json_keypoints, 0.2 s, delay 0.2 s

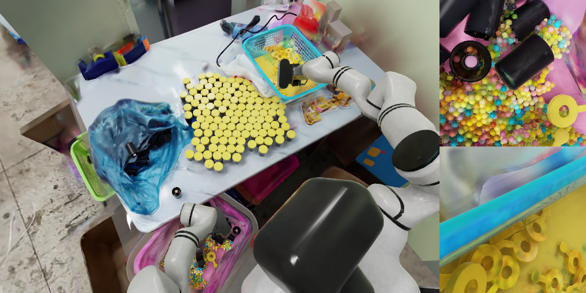R 439 -626 53, 44 -41 -79, 58 -54 61, 26. L 207 130 -106, -16 23 -96, -93 29 23, 18. Camera 127 98 838, 32 -31 -89, -70 -72 0
{"right": {"points": [386.0, -576.5, 148.3, 426.0, -613.9, 39.1, 452.7, -638.7, 67.0]}, "left": {"points": [226.4, 102.2, 8.7, 189.0, 135.7, -101.9, 224.7, 124.6, -110.7]}}

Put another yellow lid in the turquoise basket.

{"right": {"points": [385.6, -579.8, 213.2, 426.1, -617.9, 104.4, 452.5, -642.4, 132.4]}, "left": {"points": [224.7, 102.4, 4.1, 195.7, 133.2, -108.7, 214.3, 127.4, -113.3]}}
